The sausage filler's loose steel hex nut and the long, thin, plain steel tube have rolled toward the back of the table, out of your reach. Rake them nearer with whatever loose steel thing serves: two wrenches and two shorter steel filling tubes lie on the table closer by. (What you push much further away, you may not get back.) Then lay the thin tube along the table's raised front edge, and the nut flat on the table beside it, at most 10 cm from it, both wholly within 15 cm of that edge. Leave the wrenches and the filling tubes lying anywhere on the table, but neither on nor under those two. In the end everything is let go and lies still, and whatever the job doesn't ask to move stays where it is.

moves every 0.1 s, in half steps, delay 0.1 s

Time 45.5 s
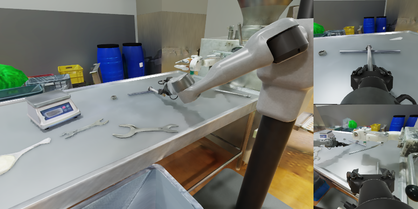C523 R680552546428559537547501588090e766517431 L503606557464546581592501540020e530548411

L538510432
L536510433
L534510432e498512433
L537510431e501512432
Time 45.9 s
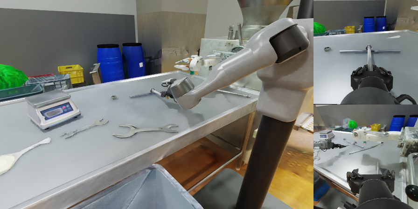C523 R680552546428559537547501588090e766517431 L509606543464546581592501540020e527549397

L533510434
L533508434
L535508430
L533508434
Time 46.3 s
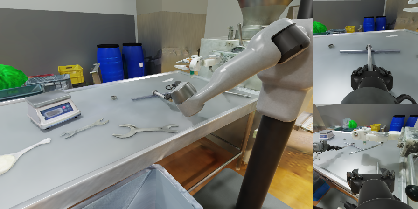C523 R680552546428559537547501588090e766517431 L514606532464546581592501540020e527550386

L533508434
L535508430
L534508432
L536508433
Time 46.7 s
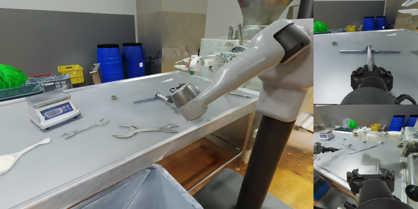C523 R680552546428559537547501588090e766517431 L520606519464546581592501540020e526548374

L537508431
L533508434e508488444
L536508433e510488445
L533508429
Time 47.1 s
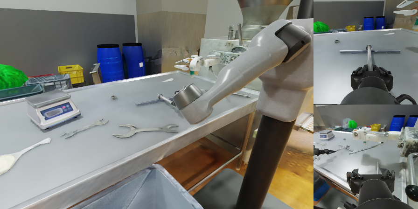C523 R680552546428559537547501588090e766517431 L526606506465546581592501540020e527544364

L529508438
L526508448
L525508450
L519498460
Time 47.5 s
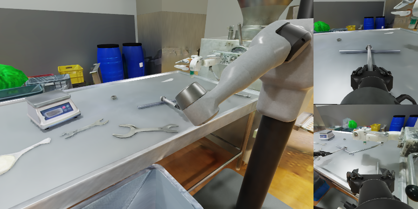C523 R680552546428559537547501588090e766517431 L531606494465546581592501540020e528540355

L514486474
L506460492
L500440504
L496452509
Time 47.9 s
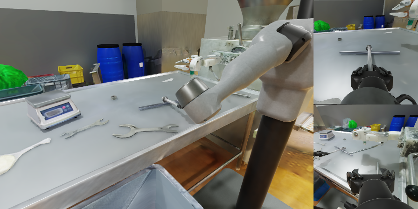C523 R680552546428559537547501588090e766517431 L532600491465548581592501540020e527536352

L498482504
L500506496
L500506496
L500506496
L500506496
L500504496
L500504496
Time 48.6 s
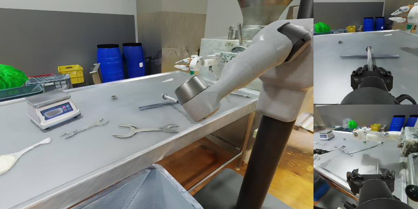C523 R680552546428559537547501588090e766517431 L532597492465547581592501539020e526535352

hold
hold
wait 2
L477500511502496501490
L454500523502494501490
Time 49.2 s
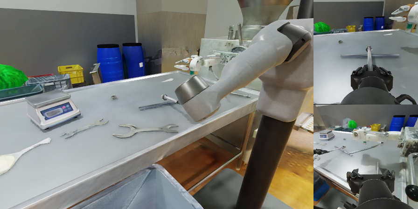C523 R680552546428559537547501588090e766517431 L532598492465547581592501540020e526535352

L435496531504492502490
L427494534505490503490
L433496530504490502490
L435496531504492502490
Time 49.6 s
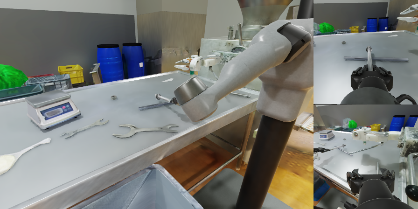C523 R680552546428559537547501588090e766517431 L520598497460546580590501544020e526537356

L431496534503492504490
L429496533503490504490
L430496531504490502490
L429496533504492502490
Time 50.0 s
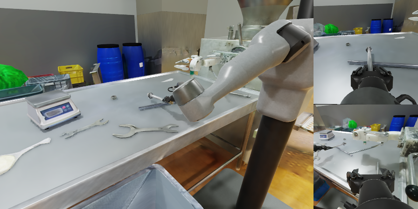C523 R680552546428559537547501588090e766517431 L506598504455543578587501550020e525540361

L428496532504492502490
L428496531504490502490e505524531
L428498531504490502490e506526534
L430498531504490502490
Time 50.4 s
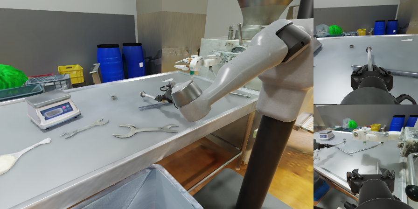C523 R680552546428559537547501588090e766517431 L493598510450541576584501554020e525544367

L427498530503490504490
L426494532505490504490
L428494531504490502490
L431494530504490502490
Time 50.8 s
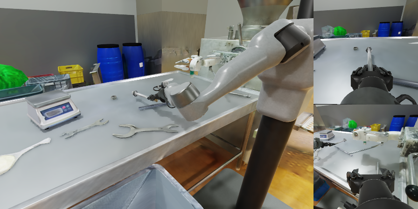C523 R680552546428559537547501588090e766517431 L481598515446539574581501559020e526546374

L436494528504492502490
L444496525504492502490
L451494519504492502490
L473494511
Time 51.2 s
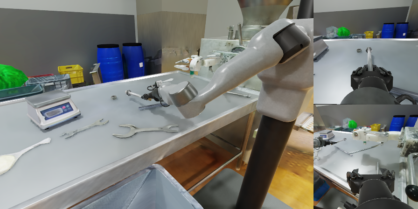C523 R680552546428559537547501588090e766517431 L469599521441538571577501563020e526548381

L478494510
L476494513
L476492513502496501490
L481496509
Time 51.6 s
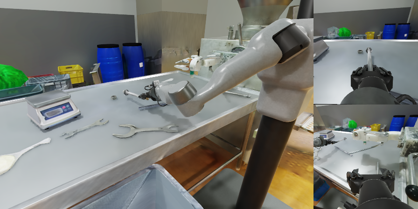C523 R680552546428559537547501588090e766517431 L465598522440537571576501565020e526548384

L485496508
L485494508
L488494507
L489494508502498501490
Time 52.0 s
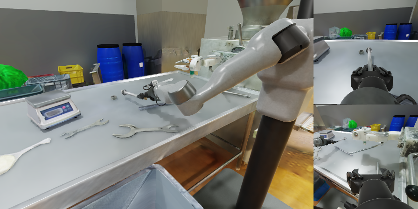C523 R680552546428559537547501588090e766517431 L463598523439537570576501565020e526549386

L489496508e506508511
L489494508
L494496504
L496498500
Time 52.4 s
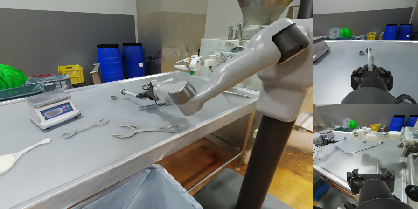C523 R680552546428559537547501588090e766517431 L461598524439536570576501566020e526549388

L496496503
L498496504
L499496502
L498496504
L499496502
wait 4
L473500511502498501490
L444502520503498504490
L426504521
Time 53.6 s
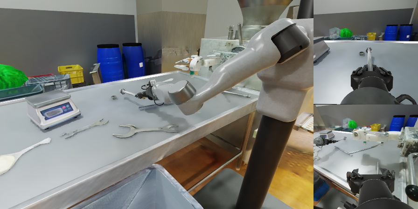C523 R680552546428559537547501588090e766517431 L458597527439535571575500566020e526549390

L423510515499498502490
L424510516501498503490
L451510506
L449512505
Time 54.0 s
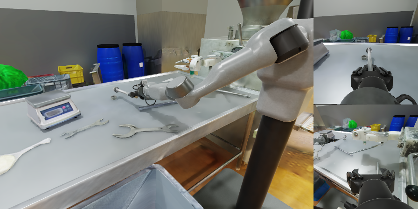C523 R680552546428559537547501588090e766517431 L445597531438533571575500566020e527547401

L440512516500500500490
L438506515501498503490
L451528501
L467550496
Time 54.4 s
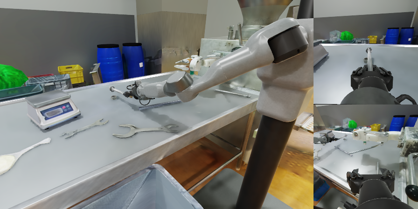C523 R680552546428559537547501588090e766517431 L435598535437531572575500566020e528545411

L492552485
L506540474
L520524463
L530510463
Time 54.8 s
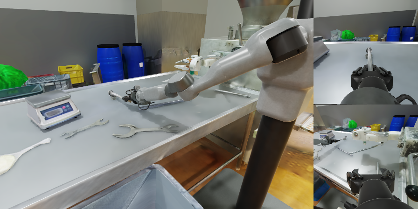C523 R680552546428559537547501588090e766517431 L434607531436532570574501567020e529547411

L544500459
L552500454
L546502464
L546502464e504516435
